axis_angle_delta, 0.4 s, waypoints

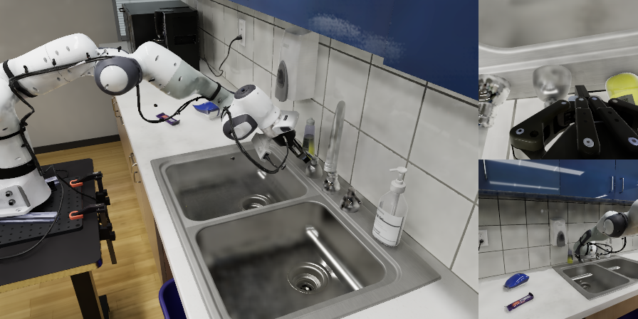R 893 -152 47, 64 -10 -77, 16 99 1, 1. Camera 269 -1143 701, 31 81 -50, 93 -36 0

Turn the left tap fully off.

position: -0.1 -0.2 0.8; rotation: -0.29 -0.96 -0.02 1.7; gripper: 0.0
